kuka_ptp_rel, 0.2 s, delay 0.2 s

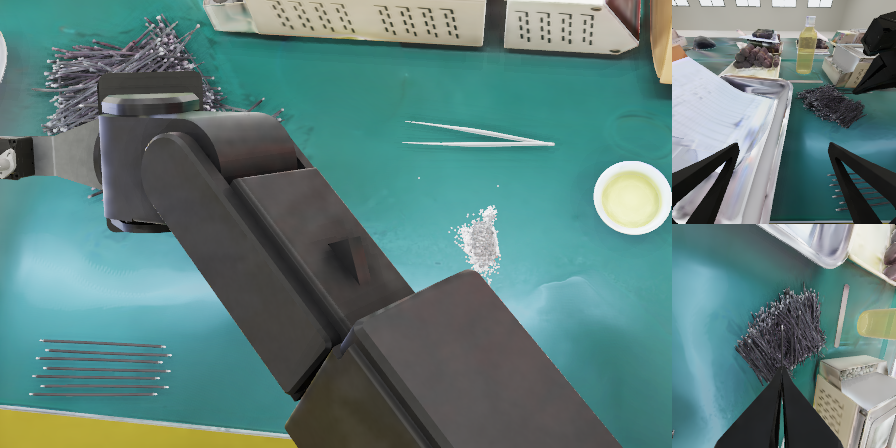R joints -61 1 68 -46 -14 43 41, 578 61 77, 36 28 -89, 92 7 39, 0. L joints -5 -5 1 105 6 1 -32, 438 228 94, 93 -1 -38, -1 -100 0, 99. Camera 346 -166 813, 24 12 -96, 10 -99 -10

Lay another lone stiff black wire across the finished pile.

R: PTP_REL {A1 -0.30, A2 -2.38, A3 1.09, A4 4.58, A5 0.97, A6 -0.66, A7 -2.80}
R: GRIP(0.0)
